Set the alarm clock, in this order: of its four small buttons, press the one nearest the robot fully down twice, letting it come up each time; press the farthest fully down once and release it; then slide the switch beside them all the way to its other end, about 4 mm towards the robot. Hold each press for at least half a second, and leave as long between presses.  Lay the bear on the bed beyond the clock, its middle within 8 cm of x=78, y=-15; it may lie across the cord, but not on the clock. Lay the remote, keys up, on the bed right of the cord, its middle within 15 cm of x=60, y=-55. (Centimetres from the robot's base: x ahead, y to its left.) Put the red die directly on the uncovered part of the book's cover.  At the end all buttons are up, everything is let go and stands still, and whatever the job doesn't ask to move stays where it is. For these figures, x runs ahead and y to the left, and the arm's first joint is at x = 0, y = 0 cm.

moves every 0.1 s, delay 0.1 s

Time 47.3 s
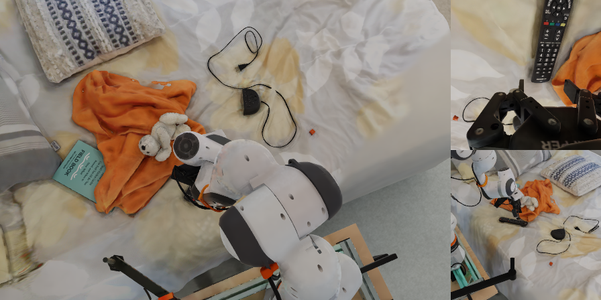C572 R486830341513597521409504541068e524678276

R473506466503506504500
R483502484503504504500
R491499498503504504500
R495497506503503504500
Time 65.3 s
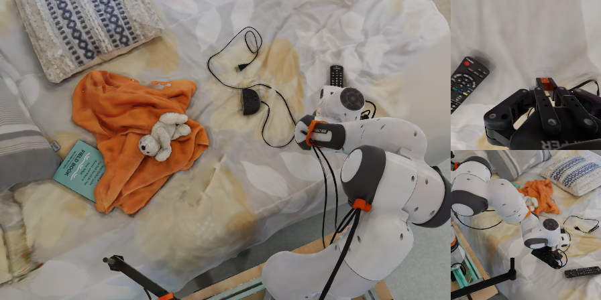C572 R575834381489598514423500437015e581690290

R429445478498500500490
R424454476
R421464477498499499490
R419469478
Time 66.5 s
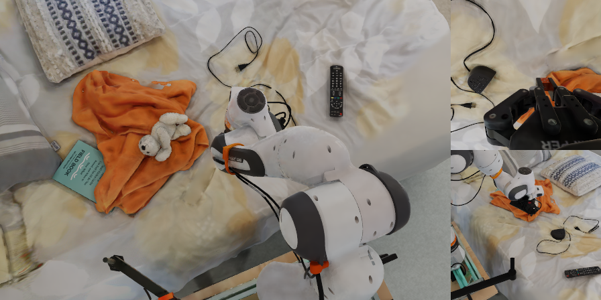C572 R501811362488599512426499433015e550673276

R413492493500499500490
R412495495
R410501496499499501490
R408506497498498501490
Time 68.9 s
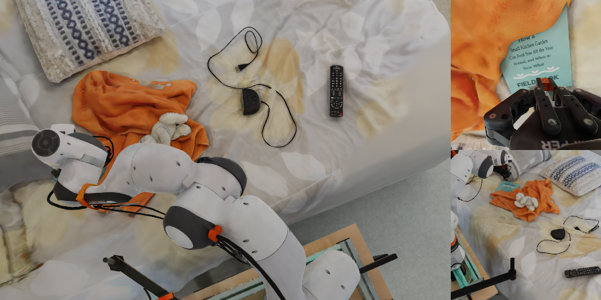C572 R381828341488599511430499429015e491721290

R495506503
R496501503
R498498502
R500496501
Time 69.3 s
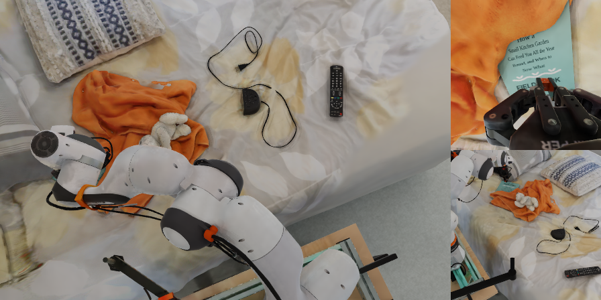C572 R380829342488599512429500429015e490724290

R501497500
R502498499
R502499499
R502499498
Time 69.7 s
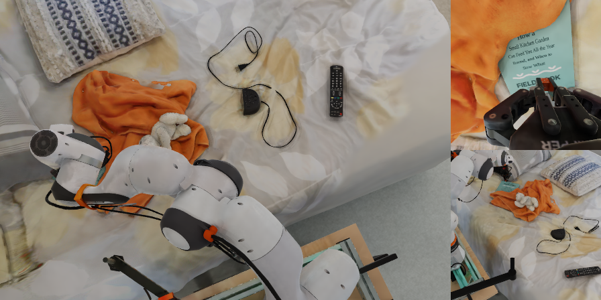C572 R379829342488599512430500429015e490724290

R502499498
R502499498
R502499498
R502499498
R502499498
R502499498
R503511497
R503523496
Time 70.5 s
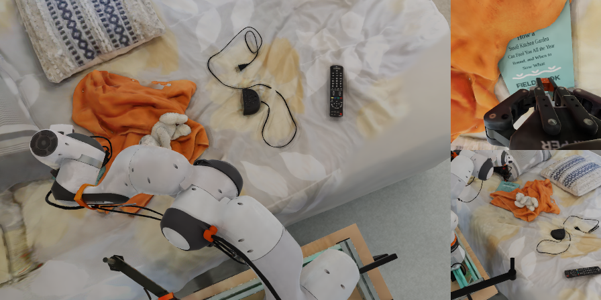C572 R379829342488599511430500429015e490724290

R502532497
R499538498
R495536500
R493532501501500503490
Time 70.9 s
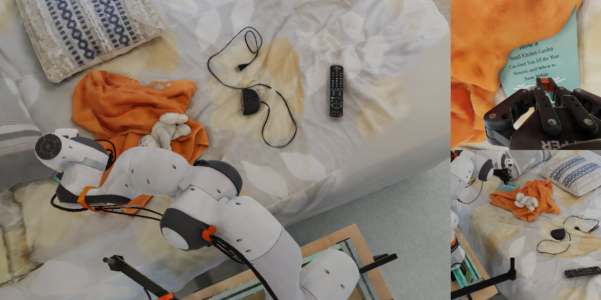C572 R383839340490599510430501428015e490727290

R491524502501500503490
R489518503501500503490
R488511504502500503490
R488507505502500503490
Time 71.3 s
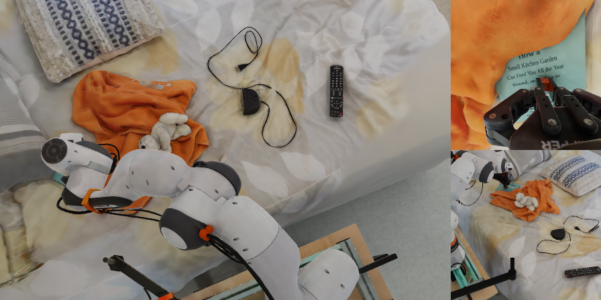C572 R383843340491599510430500428015e489729291

R488506505502500503490
R488505505502500503490
R488506505502500503490
R489506505502500503490
R490506505501500503490
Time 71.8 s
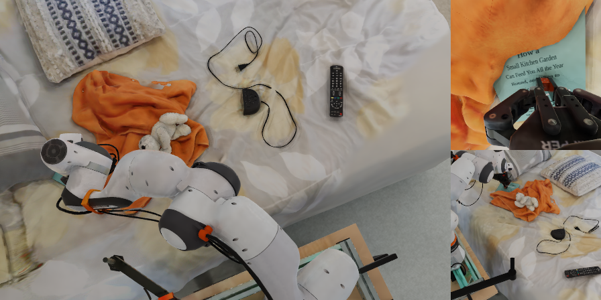C572 R382843340490599510430500428015e488730290

R493505504
R496503503
R499503501
R501503500
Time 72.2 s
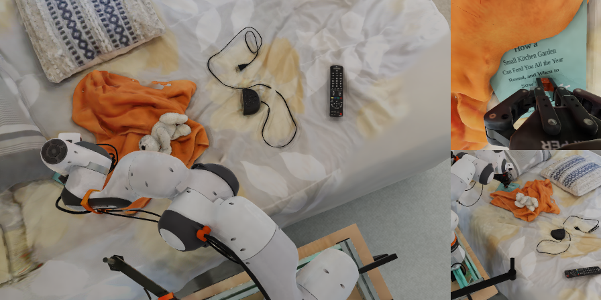C572 R380844341487599511430499429015e488732290

R501503499
R502503499
R502503499
R502503499
R502503499
R502503499
R502503499
R502503499
R501501499500500500527
R500500500500500500527
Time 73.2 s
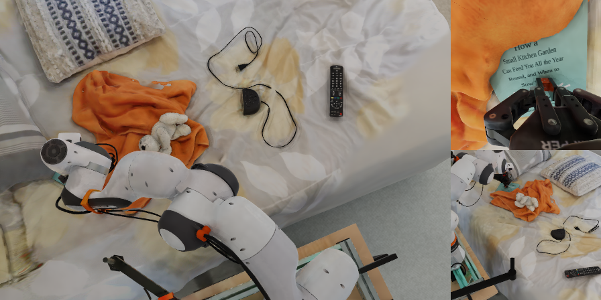C572 R380844341487599511430499428016e488732290

R500500500500500500526
R500500499499500500517
R500499498499500500507
R500498498
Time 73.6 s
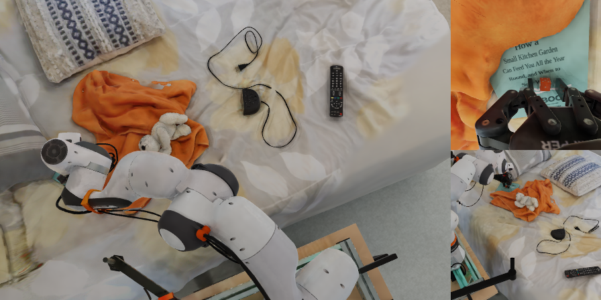C572 R380844342487598512431500428042e488733290

R500498498
R500498498
R500498498
R500498498
R500498498
R501499498
R501499499
R501499499
R501499500
R504486499500501499540
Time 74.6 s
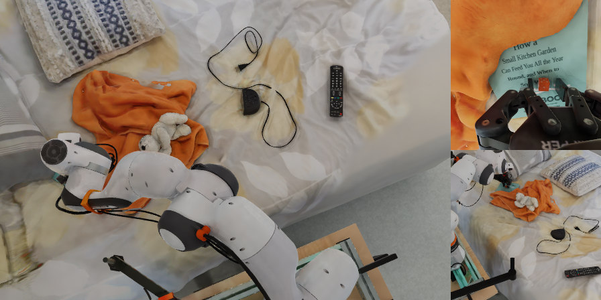C572 R379844341487599511431499428042e488732290

R506473498500501499540
R514449499499505500540
R523428499498509500534
R540417506496519501524
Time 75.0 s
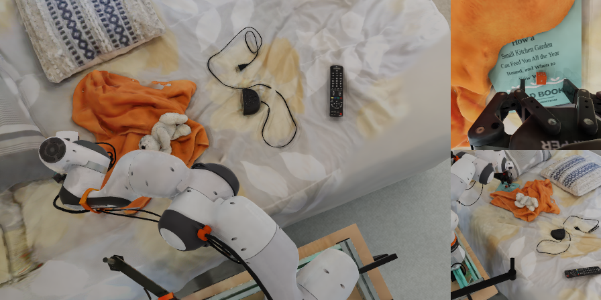C572 R379833342484598511428496431079e491725291

R555415511495527501514
R573428518494535501500
R585442522492540501500
R595461524491545502500
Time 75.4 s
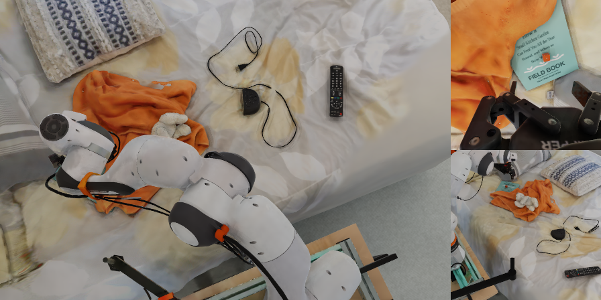C572 R392813350483598508410488457089e501708291

R599473526492547503500
R600484526493548504500
R599490524493548505500
R597494523494545505500
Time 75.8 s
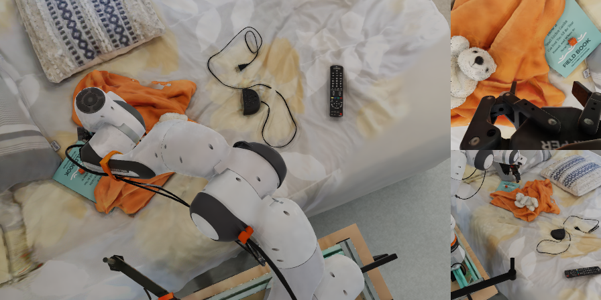C572 R418810361482598506402482502089e513696292

R596495523494543505500
R590496521496536504500
R584496519497530503500
R567495513499520502500
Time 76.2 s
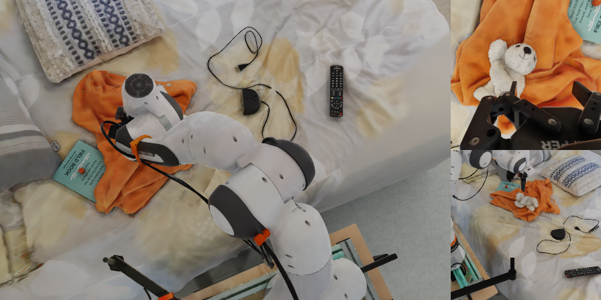C572 R442812370481598506408480534089e522690291

R553495509500513501500
R533493502501508500500
R519491498502505500500
R510490496502503500500
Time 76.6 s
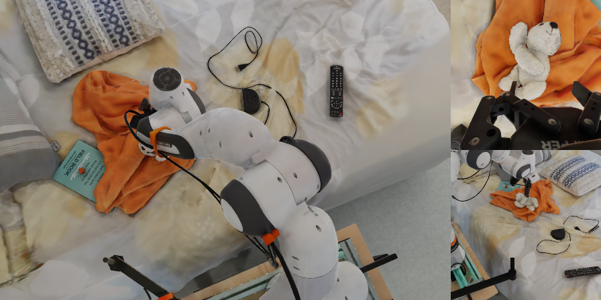C572 R451813373481598506411480541089e526688291

R508490495502503501500
R507490496502503501500
R507490496
R507491497
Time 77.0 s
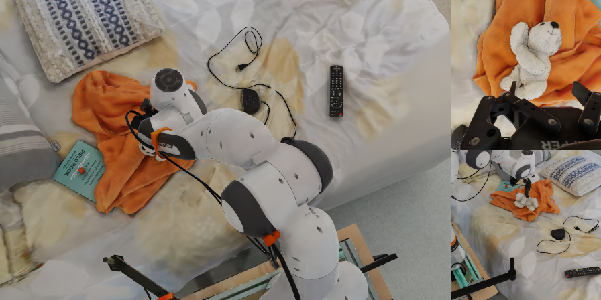C572 R451812372480598507411479541089e526687290

R506494498
R504497499
hold
hold
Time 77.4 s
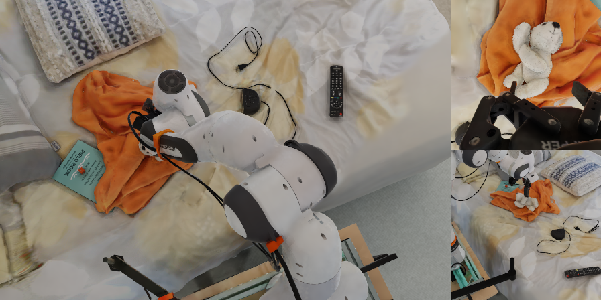C572 R454810372480598509412478542089e527685288

R497502501
R497502501
R498501502
R498501502
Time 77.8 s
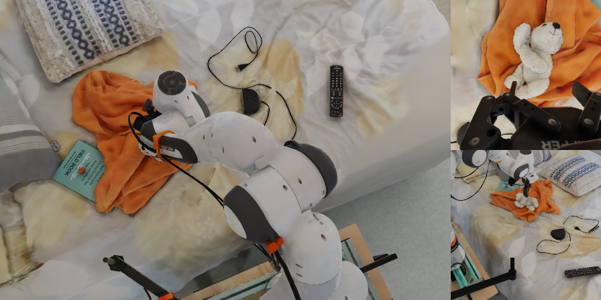C572 R453810371480598509412479543089e527685288

R499501502
R499501502
R498501502
R498501502
R496514504
R493526505
R490541506
R488552508
R488551509
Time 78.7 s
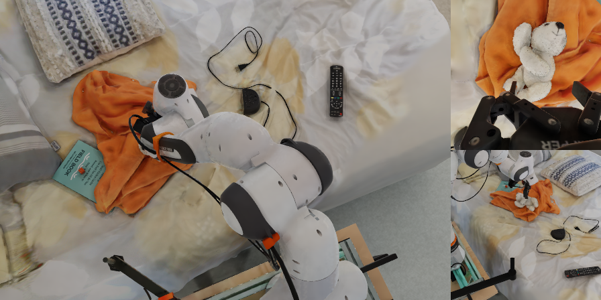C572 R452818371480598509412478543089e525689291

R489547510
R490537510
R492529509
R493521508
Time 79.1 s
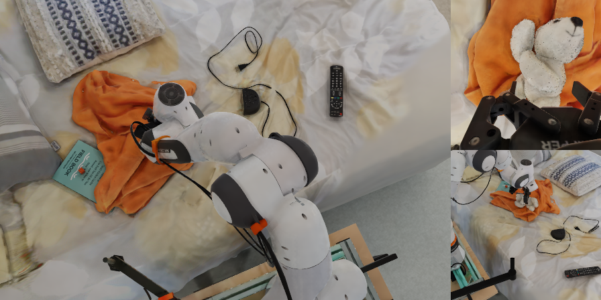C572 R450830372480598508412478543089e521695296

R495516507
R496510506
R497506506
R498504505
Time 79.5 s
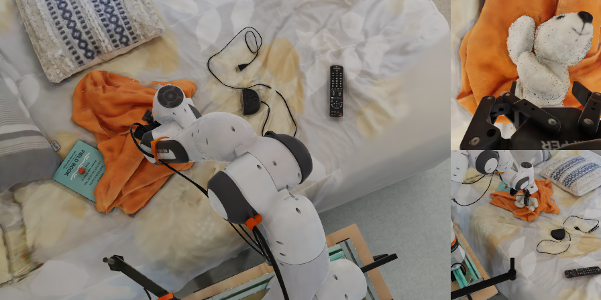C572 R449834373480598508412478543089e519698298

R499503504
R500503503
R500503503
R500503503
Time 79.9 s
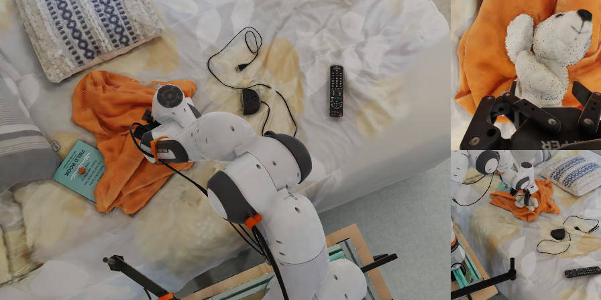C572 R448834374480598509412478543089e519699298

R500502502
hold
hold
hold
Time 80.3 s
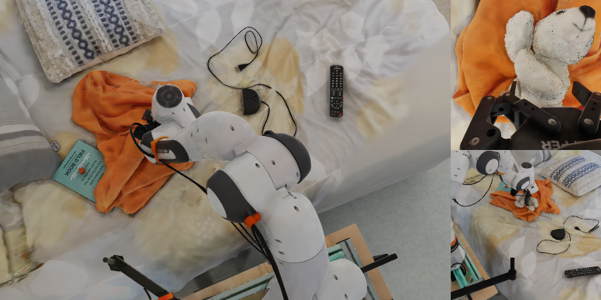C572 R448834374480598509412478542089e519700299

hold
hold
R500500499499500500460
R500499499499500500460
R500499499499500500460
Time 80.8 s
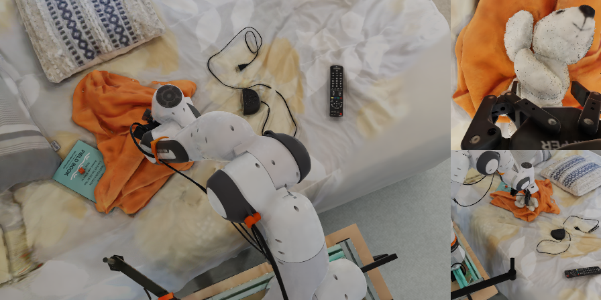C572 R448834374480598509412478542075e519700299

R500499499499500499460
R501499499499500499460
R501500498499500499460
R501500498500499500460
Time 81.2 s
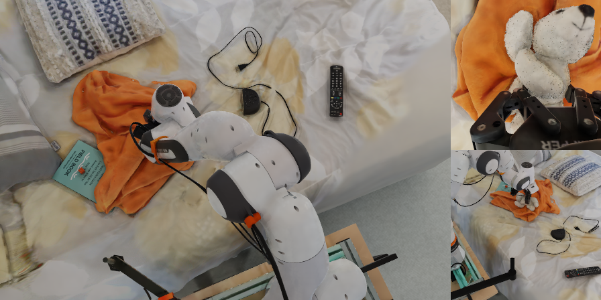C572 R448834374480598509412479543058e519700299

R501500498500499500460
R501499498
R501499499
R501487499
R502474500
R508453506500501500490
R514434513
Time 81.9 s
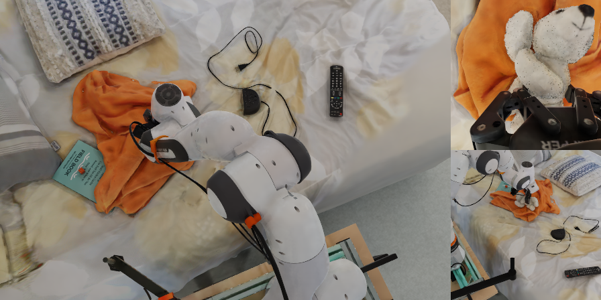C572 R448831375481598509412479542058e520697298

R528438526500504500490
R539450536499506501490
R550471547499508501490
R557487556499509502490
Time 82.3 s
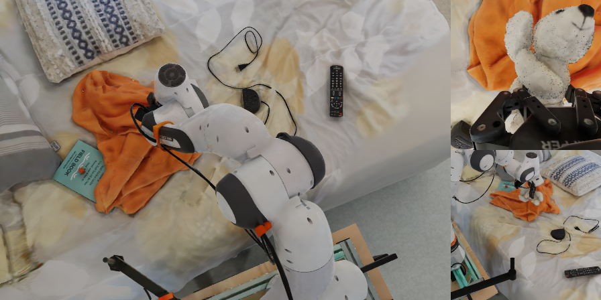C572 R458815385483598510414480548058e525692296

R559496562499510502490
R557500565499511502490
R554503568500511502490
R551505570500511503490
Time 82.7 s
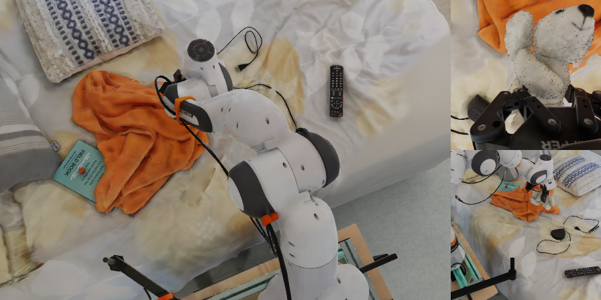C572 R481814405485598512422481560058e532696301

R550510570500511503490
R549514571500511503490
R548525570500510503490
R546535570500509503490
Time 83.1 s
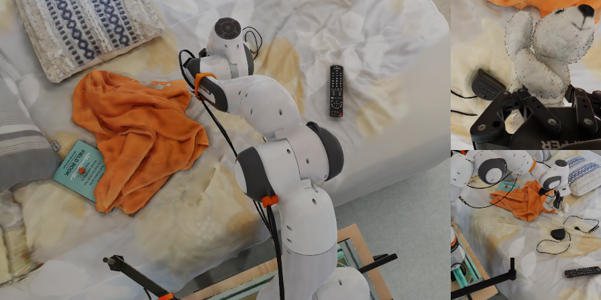C572 R497816421487598514430481569058e535705308

R536549560501507503490
R526560551501506503490
R512558537501503503490
R503551527501501503490
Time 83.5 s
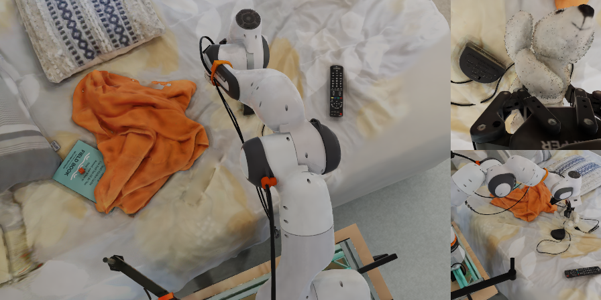C572 R509831434488598514436482575058e537720316

R497536519502500503490
R495525515502499503490
R496515512502499503490
R496511511502499502490
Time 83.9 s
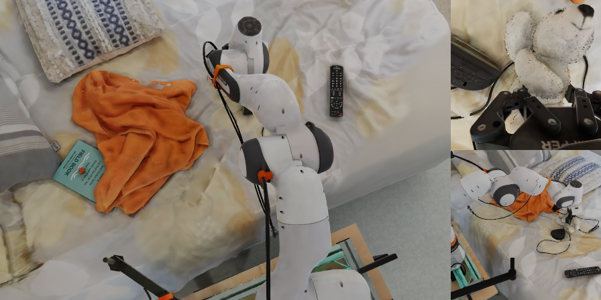C572 R509841437488598514437481575058e537732320

R496506509502499502490
R496504507502499502490
R497503505
R497502505
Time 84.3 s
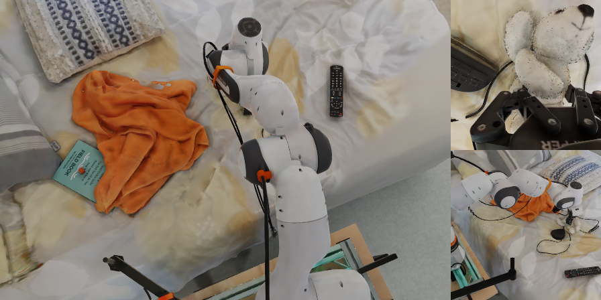C572 R509842438488598514437481575058e537734320

R497502505
R497502505
R497502504
R498502503
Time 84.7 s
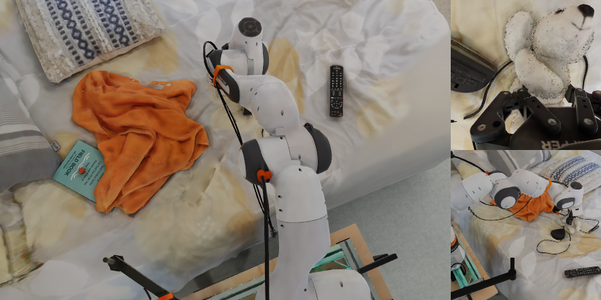C572 R509842438486598515437480575058e537734320

R499502502
R499501502
hold
hold
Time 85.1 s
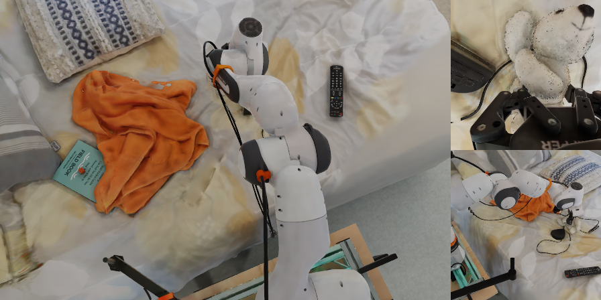C572 R508843439486598515436479574058e537735320

hold
hold
R501500499500500500531
R501500499500500500531
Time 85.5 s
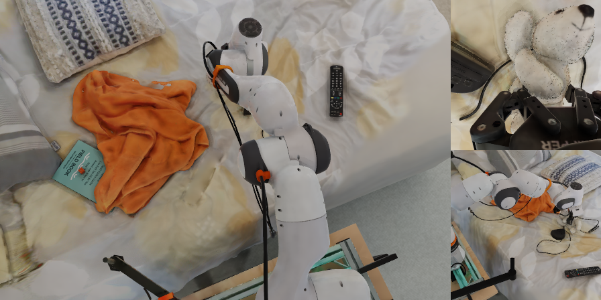C572 R508843439486598516436479574062e537735320

R501500499499500500531
R501499499499500500523
R500498499499500500513
R500498499
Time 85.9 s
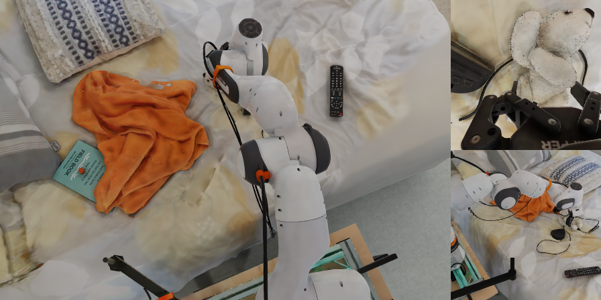C572 R508843439486598516436479574088e537735320

R502487497
R503476495
R507458489
R510442482
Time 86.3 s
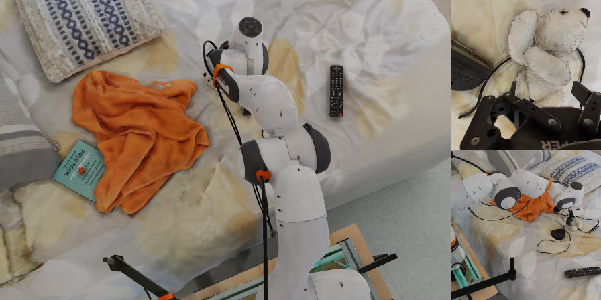C572 R509838441486597518437477574088e537731319

R513433471
R516430462497499500500
R518434453496499500500
R519439446495499500500
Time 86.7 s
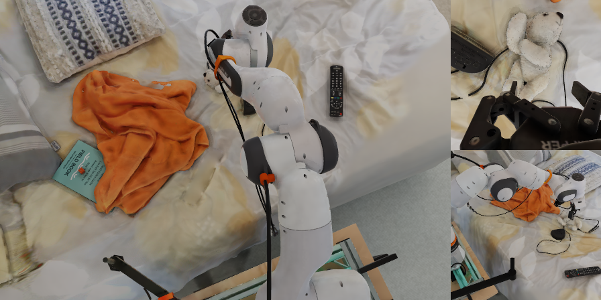C572 R511821439486597519437476574088e539719316

R518451446495499500500
R515461449496499500500
R511476458496499500500
R507488467497499500500
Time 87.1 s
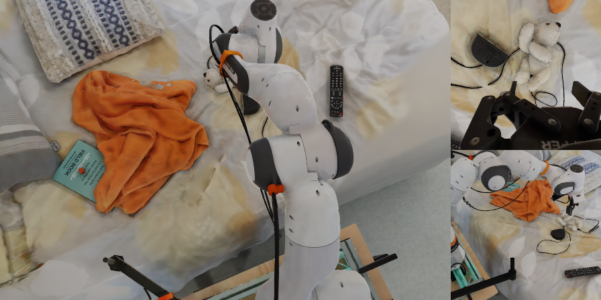C572 R515808430486597517437478574088e541704309

R504495475
R503498481
R502498485
R502496488
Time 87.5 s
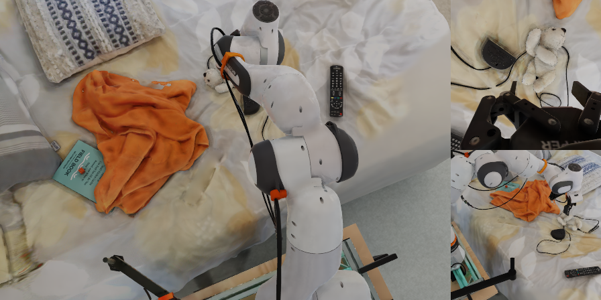C572 R516808427486598516436479574088e541700307

R501495490
R500496493
R499498495
R499501498
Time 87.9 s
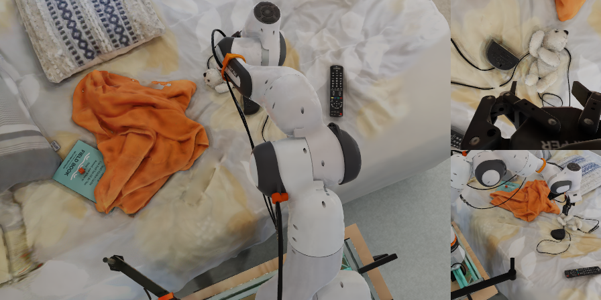C572 R517806424486598515436479574088e542698306

R499502500
R499502502
R499501503
R499501503
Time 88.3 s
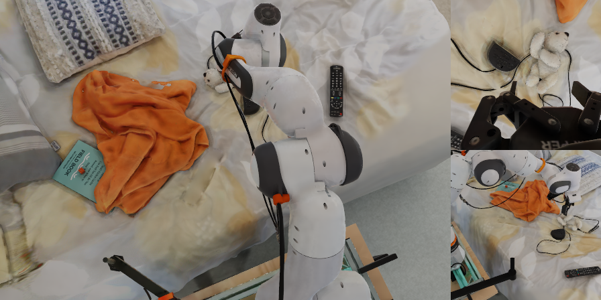C572 R516807423485598515436479574088e542698305

R499501503
R500501503
R500501503
R500501503
R500501503
R500501503
R500501503
R500501503
R500501503
R500502502
R500502501
hold
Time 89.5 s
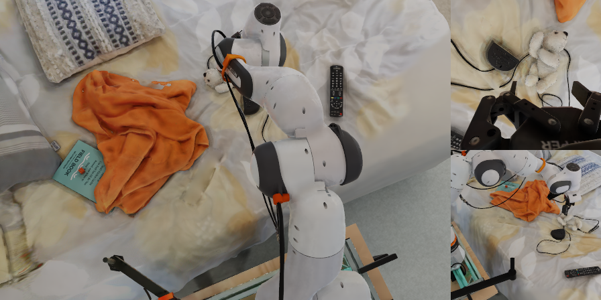C572 R516807424485598516436479574088e542698305

hold
hold
hold
